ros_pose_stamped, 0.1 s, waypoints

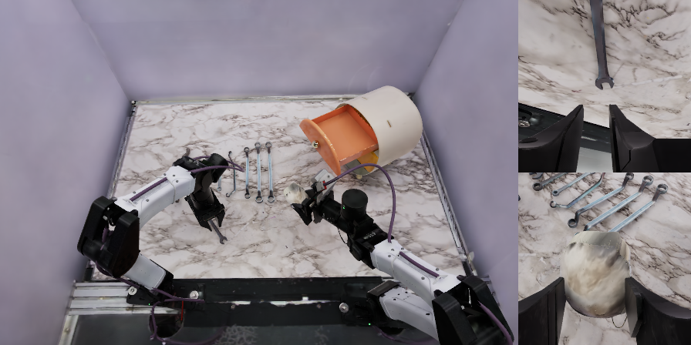R 267 -78 139, 61 75 -24, 78 -63 1, 54. L 198 177 70, -1 2 -100, 58 -81 -2, 27. Camera -150 -16 954, 52 7 -85, 9 -100 -3
right_pose: {position: {x: 0.2667, y: -0.0776, z: 0.1393}, orientation: {x: -0.710, y: -0.342, z: -0.558, w: 0.261}}
right_gripper: {position: 0.0538}
left_pose: {position: {x: 0.1978, y: 0.1769, z: 0.0696}, orientation: {x: -0.952, y: -0.307, z: 0.003, w: 0.010}}
left_gripper: {position: 0.0270}

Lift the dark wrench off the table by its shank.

right_pose: {position: {x: 0.2667, y: -0.0776, z: 0.1392}, orientation: {x: -0.710, y: -0.340, z: -0.559, w: 0.259}}
right_gripper: {position: 0.0494}
left_pose: {position: {x: 0.1926, y: 0.1665, z: 0.0728}, orientation: {x: -0.940, y: -0.342, z: 0.001, w: -0.003}}
